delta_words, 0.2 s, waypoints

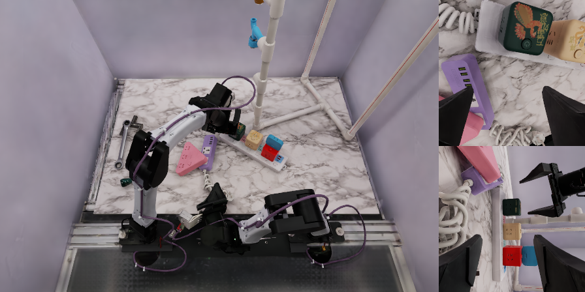R -21 859 297, -34 9 94, 13 -98 15, 63. L 18 843 539, 34 87 36, 92 -23 -32, 85. Camera 968, 0 87 49, 100 0 0

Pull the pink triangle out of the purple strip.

R right 0 tipaway 0 open 1 L left 69 down 6 near 12 tipnear 13 ccw 3 tipright 4 close 5
